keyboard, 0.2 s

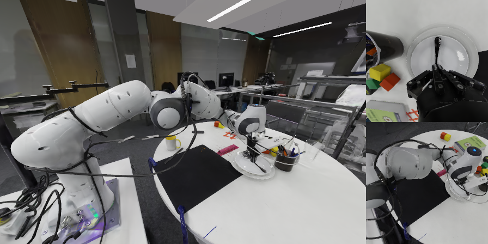R 401 491 595, 15 99 2, -95 15 -27, 5. Camera 538, -1 37 93, 100 3 0

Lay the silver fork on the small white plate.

> r1 s1 x5
